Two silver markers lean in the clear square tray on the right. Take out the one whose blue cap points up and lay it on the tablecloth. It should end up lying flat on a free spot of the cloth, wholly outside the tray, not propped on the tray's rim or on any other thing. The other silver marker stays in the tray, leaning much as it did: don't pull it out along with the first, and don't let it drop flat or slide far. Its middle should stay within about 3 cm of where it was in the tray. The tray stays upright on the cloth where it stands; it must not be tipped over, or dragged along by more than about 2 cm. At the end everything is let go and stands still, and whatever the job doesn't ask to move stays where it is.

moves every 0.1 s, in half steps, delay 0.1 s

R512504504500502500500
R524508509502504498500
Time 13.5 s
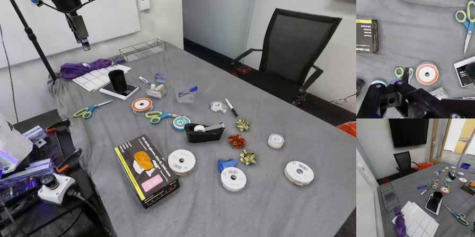C542 R414562414500600498443502582088e320471345

R558518519504512496500
R587528528506520494500
R627540539508530492500
R655550550510536492500
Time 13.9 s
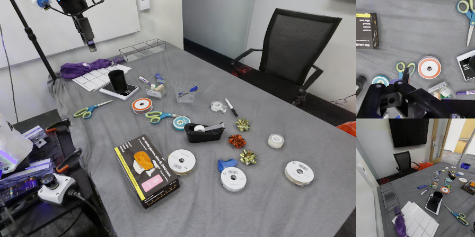C542 R421565416503600500447501585088e324470348

R673560556512540492500
R681566560512544492500
R683570562514546492500
R683572564516550490500
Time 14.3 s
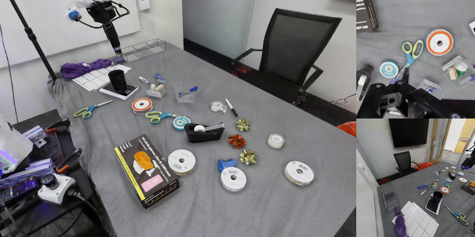C542 R443573423510599505464498593088e340468359

R680574566518552488500
R678578566518556488500
R675584564520560486500
R675588562522562485500
